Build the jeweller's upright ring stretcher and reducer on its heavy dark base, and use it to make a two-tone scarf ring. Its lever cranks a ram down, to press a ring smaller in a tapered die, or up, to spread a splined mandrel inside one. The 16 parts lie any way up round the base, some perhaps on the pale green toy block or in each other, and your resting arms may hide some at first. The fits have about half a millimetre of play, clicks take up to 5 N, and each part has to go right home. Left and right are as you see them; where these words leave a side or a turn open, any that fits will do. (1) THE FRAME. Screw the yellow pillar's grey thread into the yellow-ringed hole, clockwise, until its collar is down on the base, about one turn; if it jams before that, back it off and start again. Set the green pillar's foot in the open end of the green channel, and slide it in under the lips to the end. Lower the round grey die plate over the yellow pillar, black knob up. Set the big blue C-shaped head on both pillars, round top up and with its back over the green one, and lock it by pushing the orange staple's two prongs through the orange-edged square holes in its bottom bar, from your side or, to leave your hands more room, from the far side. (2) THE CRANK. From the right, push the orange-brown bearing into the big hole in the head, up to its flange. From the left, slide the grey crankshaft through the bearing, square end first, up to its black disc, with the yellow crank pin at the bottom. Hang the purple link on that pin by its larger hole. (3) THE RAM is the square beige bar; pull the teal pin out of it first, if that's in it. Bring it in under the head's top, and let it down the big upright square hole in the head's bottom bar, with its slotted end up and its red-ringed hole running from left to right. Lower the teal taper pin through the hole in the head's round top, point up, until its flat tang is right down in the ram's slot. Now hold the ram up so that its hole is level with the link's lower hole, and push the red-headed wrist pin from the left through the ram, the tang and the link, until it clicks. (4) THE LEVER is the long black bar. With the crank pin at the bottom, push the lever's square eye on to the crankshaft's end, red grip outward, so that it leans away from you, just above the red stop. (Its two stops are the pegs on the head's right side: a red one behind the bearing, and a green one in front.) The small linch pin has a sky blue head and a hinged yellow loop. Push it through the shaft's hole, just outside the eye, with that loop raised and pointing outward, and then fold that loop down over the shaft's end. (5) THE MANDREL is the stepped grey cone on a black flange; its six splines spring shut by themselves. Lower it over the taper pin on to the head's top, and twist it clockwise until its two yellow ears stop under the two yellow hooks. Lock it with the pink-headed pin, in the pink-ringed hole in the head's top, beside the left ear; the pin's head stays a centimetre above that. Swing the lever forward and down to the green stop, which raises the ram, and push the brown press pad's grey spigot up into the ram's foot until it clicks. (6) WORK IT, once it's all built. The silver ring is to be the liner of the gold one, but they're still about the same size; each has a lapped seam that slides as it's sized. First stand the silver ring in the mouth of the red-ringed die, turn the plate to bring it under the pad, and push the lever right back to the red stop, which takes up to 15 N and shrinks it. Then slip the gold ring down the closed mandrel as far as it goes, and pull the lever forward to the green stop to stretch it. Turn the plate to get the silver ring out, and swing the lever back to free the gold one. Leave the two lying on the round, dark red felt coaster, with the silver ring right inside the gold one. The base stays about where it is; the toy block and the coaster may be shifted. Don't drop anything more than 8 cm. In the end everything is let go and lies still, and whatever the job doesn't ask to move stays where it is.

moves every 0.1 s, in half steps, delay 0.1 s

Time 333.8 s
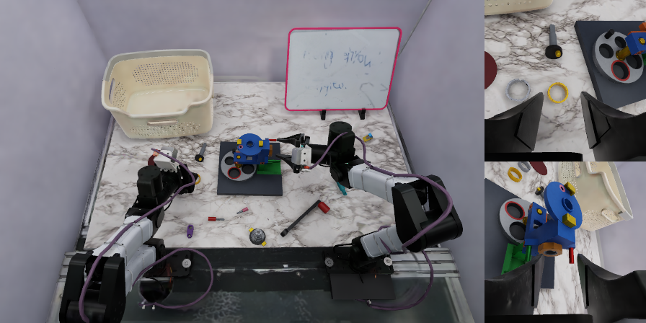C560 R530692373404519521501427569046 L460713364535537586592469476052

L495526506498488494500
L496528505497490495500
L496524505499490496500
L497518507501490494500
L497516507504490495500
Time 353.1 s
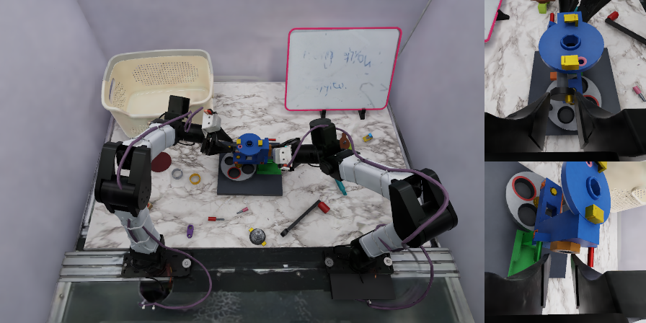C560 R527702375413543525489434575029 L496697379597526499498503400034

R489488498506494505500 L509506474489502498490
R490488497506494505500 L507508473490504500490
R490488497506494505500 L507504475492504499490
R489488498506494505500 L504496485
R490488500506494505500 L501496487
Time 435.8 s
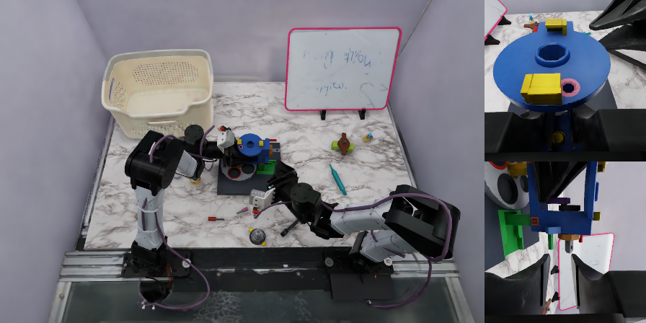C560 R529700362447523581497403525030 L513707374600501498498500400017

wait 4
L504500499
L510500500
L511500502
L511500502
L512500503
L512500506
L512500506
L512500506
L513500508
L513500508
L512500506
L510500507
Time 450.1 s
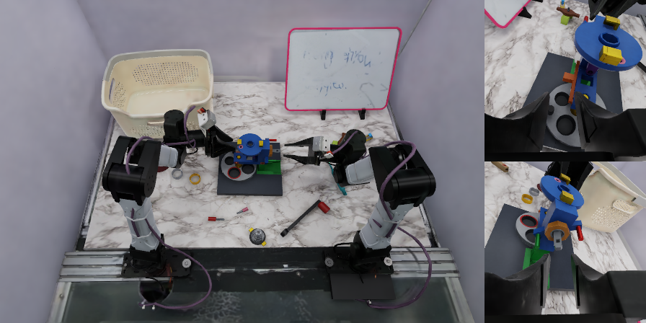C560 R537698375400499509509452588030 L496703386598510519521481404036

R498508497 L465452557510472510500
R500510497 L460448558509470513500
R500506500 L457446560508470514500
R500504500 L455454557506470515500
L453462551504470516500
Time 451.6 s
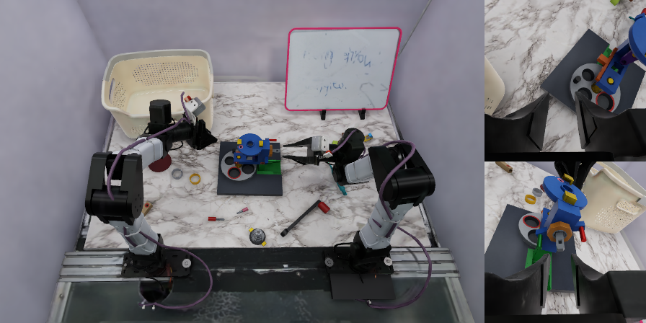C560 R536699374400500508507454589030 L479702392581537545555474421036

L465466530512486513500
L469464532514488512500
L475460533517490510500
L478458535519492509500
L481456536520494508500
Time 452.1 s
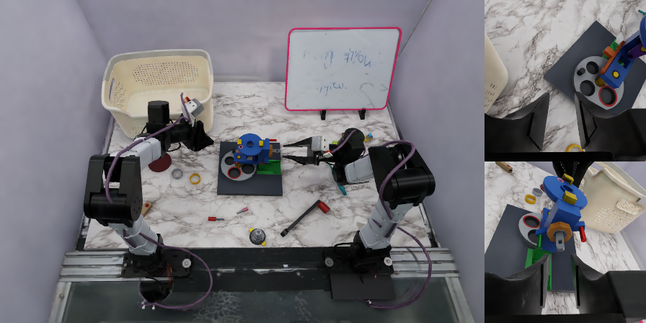C560 R536699374400500508507454589030 L477704391578542547560474424036

L483456534519496506500
L484454536521496505500
L486458532518496504500
L492472520514498502500
L497488510507498503500
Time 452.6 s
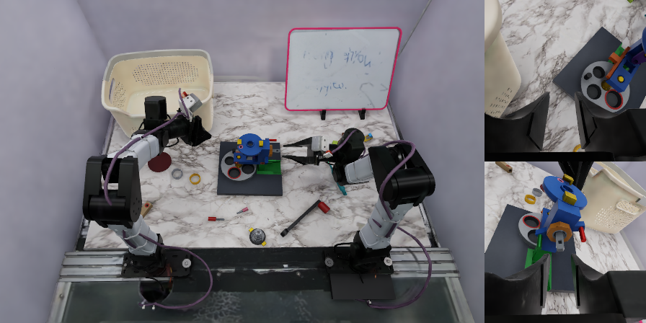C560 R536699374400500508507454589030 L475698395576540551561481423036

L498500504
hold
hold
L489506498498496504500
L475510496493492507500
L463516490489488513500
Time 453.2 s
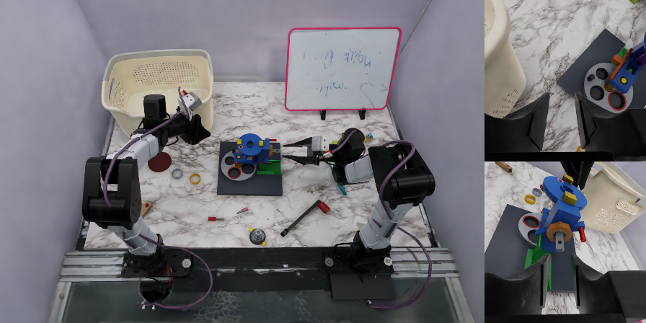C560 R536699375400500508507454589030 L474698396574541553563483424036

L457520481484486516500
L456522477483484517500
L457524474481484518500
L455526468480486520500
L453528465477486519500
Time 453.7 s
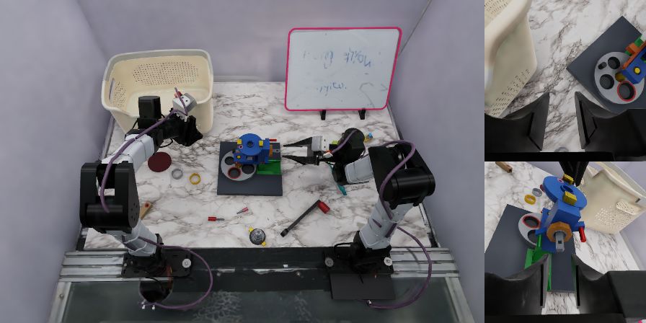C560 R536699375400500508507454589030 L466701394565551556571485432036

L453526462477486519500
L454526459477488519500
L456526455477488519500
L456524453477490519500
L455524451475490520500
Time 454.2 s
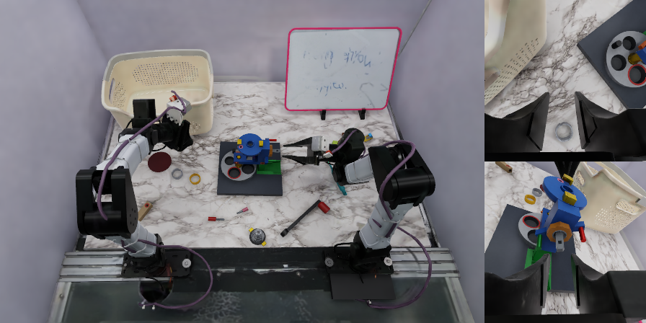C560 R536699375400500508507454589030 L457704389554563556578487439036

L455522448475490520500
L447522437470490524500
L440524423467488526500
L446522425469490525500
L448520417467492526500
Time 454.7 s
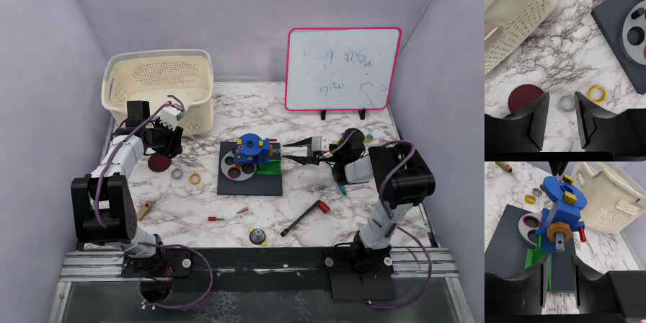C560 R536699374400500508507454589030 L448706381540576551584492446036

L447520410464494526500
L450518413465494523500
L450512406463494524500
L450510400461496525500
L456508401462496522500
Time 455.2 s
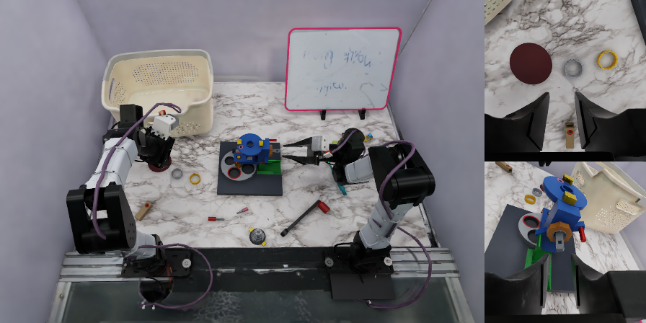C560 R536699374400500508507454589030 L438707369526588540587497450036

L454504395460498524500
L456502391458498523500
L459500392458500520500
L461494388456500521500
L460492383455502520500
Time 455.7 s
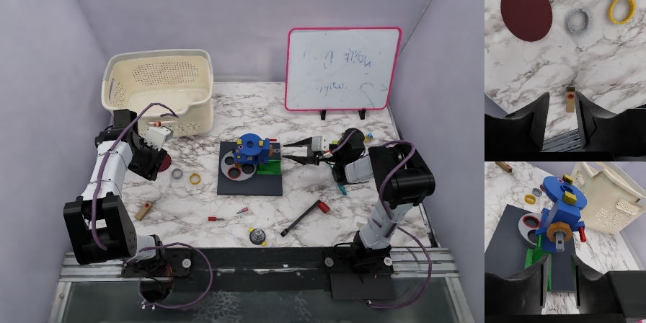C560 R536699374400500508507454589030 L430706354513596525588501452036

L464490385455502520500
L468512387456504517500
L473530394457504516500
L482538410463504510500
L491556423467502506500
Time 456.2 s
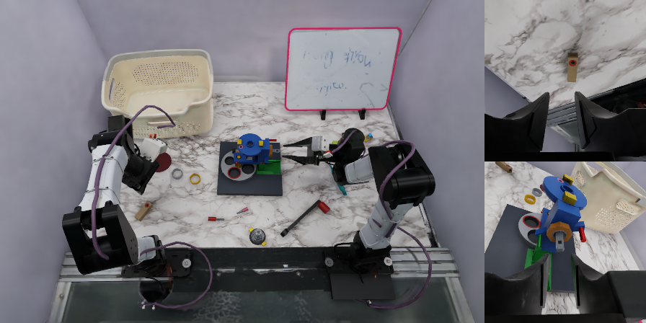C560 R536699374400500508507454589030 L424706342501599511587504451036

L498558440472502503500
L502558454478500501500
L503544466484500499500
L503542473486500498500
L505542472486500498500
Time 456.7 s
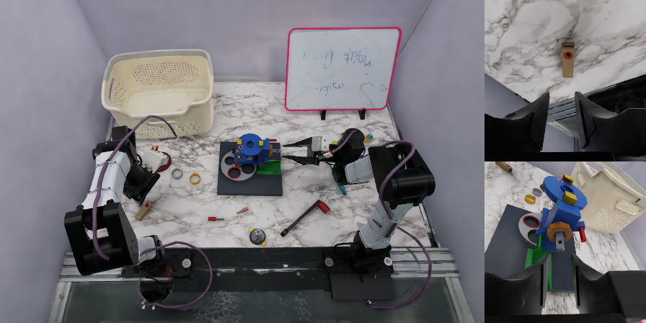C560 R536699374400500508507454589030 L423712338499600506587503450036

L505544469483500497500
L506544467483500497500
L507544468483500497500
L506544467482500498500
L506542467480500497500
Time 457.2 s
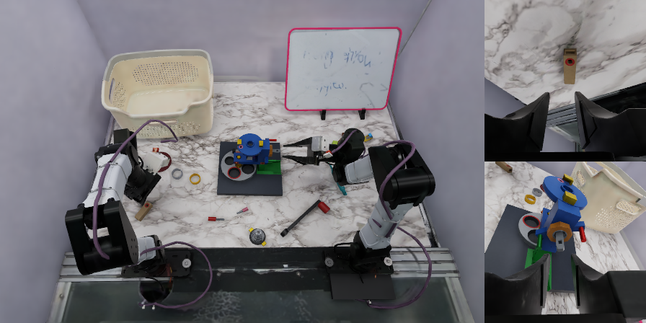C560 R536699374400500508507454589030 L423715338499600507586504450036

L506536467480500497500
L507530465482500496500
L508526463482498496500
L509526461480498497500
L508526460480498497500
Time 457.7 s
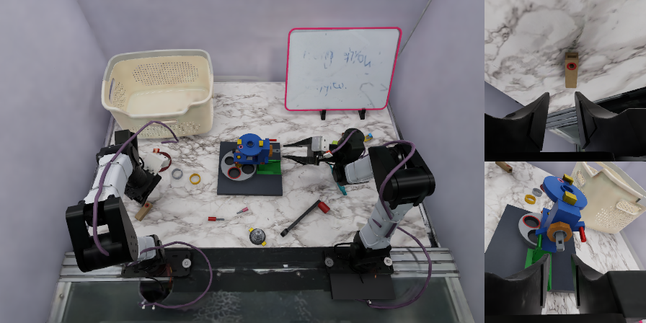C560 R536699374400500508507454589030 L422717339499600507586504450036

L508524460480498497500
L509520464483498497500
L507512475489498498500
L504504482492500499500
L503500488
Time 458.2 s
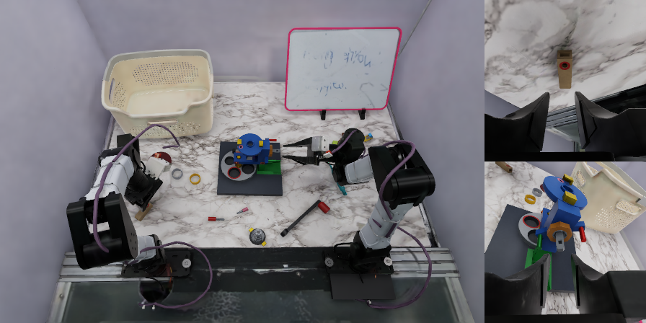C560 R536699374400500508507454589030 L423720335500600501586501450036

L503500493
L502498496
hold
hold
hold
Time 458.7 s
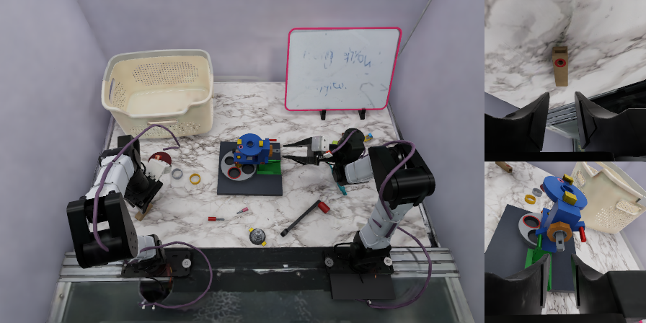C560 R536699374400500508507454589030 L423720334501600498586499450036

L501498504
L499498506
L498498504
L498498504
L500498503
L501498504
R494500502 L501498504
R485500503 L498498504
R480500502 L498498504
R479500505 L498498504
R484500509 L501498504
R485500513 L501498504
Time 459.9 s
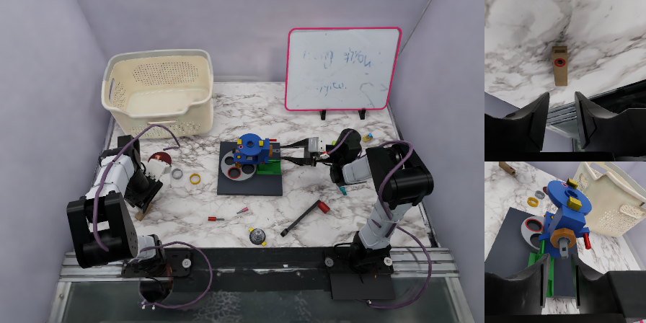C560 R533699373400500506506454589030 L423720334501600498586499450036

R485502513 L500498503
R485500513
R489498515
R494496516
R499496516 L500498503
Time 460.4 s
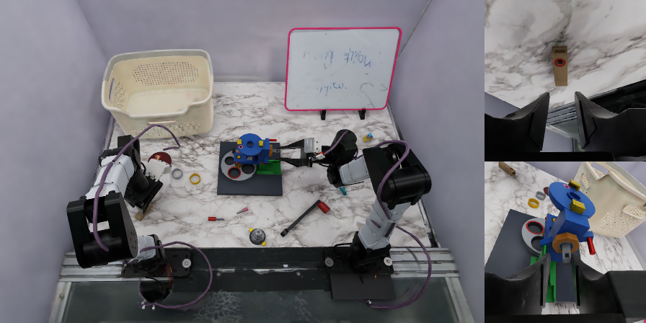C560 R531699373400500507506455589030 L423720334501600498586499450036

R499494516
R499494516
R499494516
R499494516
R498494511
R499496506
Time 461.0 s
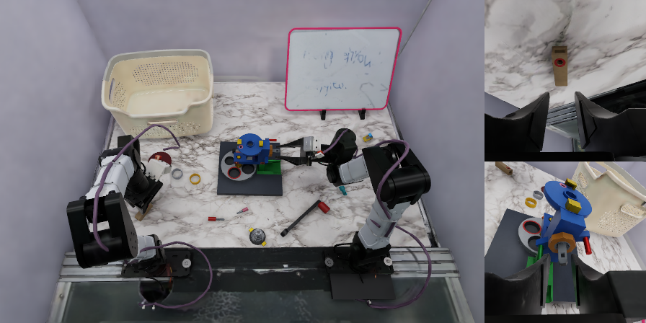C560 R530699375400500508507455589030 L423720334501600498586499450036

hold
hold
hold
R500500500500500500495
R500500500500500500495
R500500500500500500490
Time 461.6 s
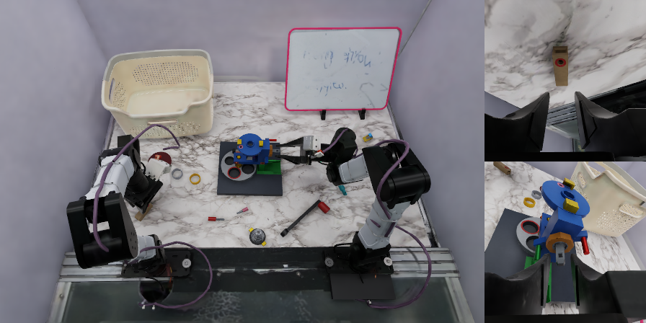C560 R530699375400500508507455589026 L423720334500600499586499450036

R500500500500500500490
R500500500500500500490
R500500500500500500491
R500500500500500500492
R500500500500500500493
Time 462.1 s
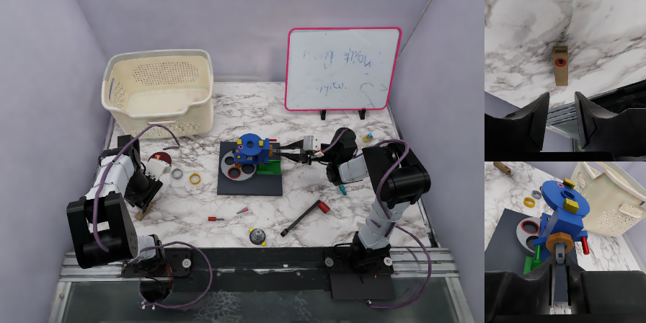C560 R530699375400500508507455589012 L423720334500600499586499450036

R500500500500500500494
R500500500500500500495
R500500500500500500495
R500498500500500500505
hold
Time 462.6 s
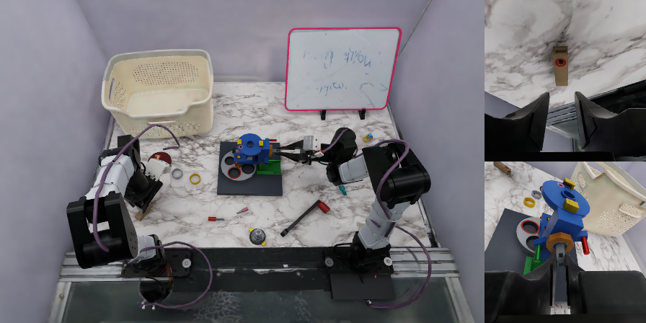C560 R530699375400500508507455589012 L423720334500600499586499450036

hold
hold
R502500499517500500500
R503500498533502498500
R503500498548500498500
R504502495556502496500
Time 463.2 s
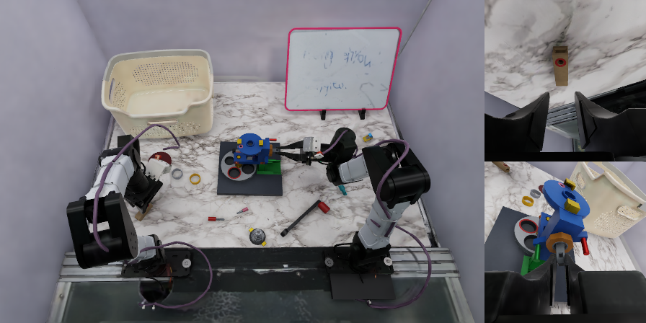C560 R530699375400500508507447585012 L423720334500600499586499450036

R505502494546502496500
R505502494533502498500
R505502497519502499500
R504502495510502500500
R505502494507502500500
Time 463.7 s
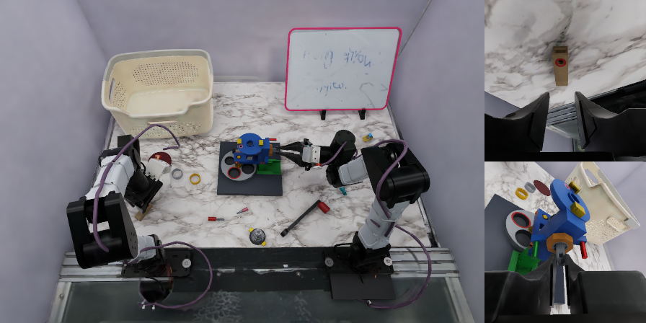C560 R530699375400500507505433574012 L423720334500600499586499450036

R505502494506502501500
R505502497
R503502498
hold
R502500499500502500518
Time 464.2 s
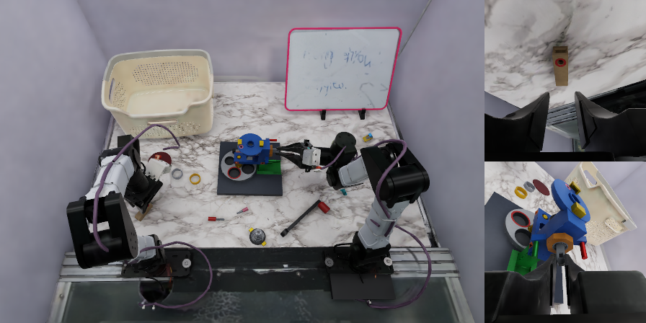C560 R531699375400499508506431572012 L423720334500600499586499450036

R503500500497500500518
R502500499497500500515
R500502497
R498502497
hold
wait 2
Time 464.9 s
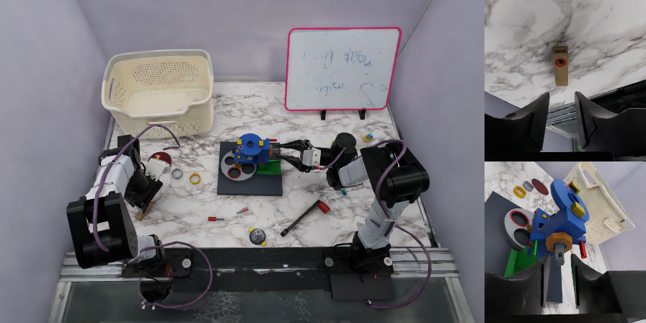C560 R531699375400499508506431572029 L423720334500600499586499450036

hold
hold
hold
hold
R500496500
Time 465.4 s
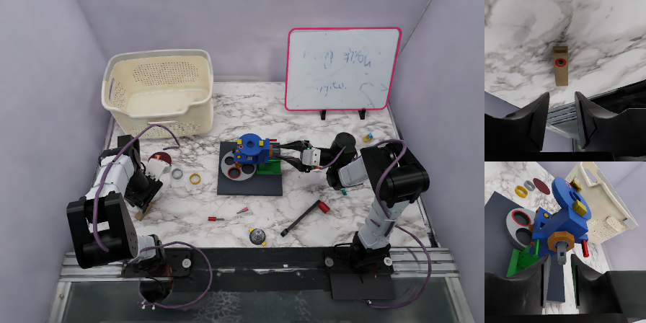C560 R531700375400500508506432573029 L423720334500600499586499450036

R501496502
R501496502
R500496500
R500496500
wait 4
L501518502
L502530503
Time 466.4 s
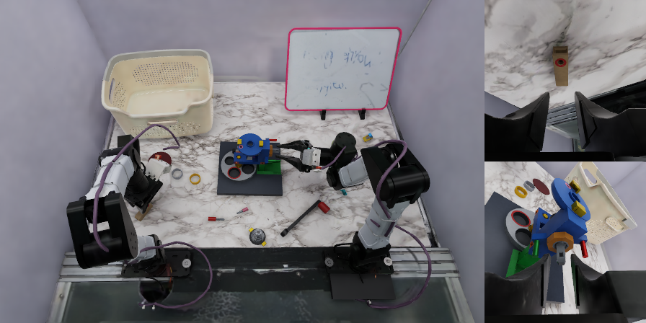C560 R531699375400500508506431573029 L423720334500600499586499450036

L501534502
L503542493
L504546482493498497500
L505546479492498499500
L505544479492498499500
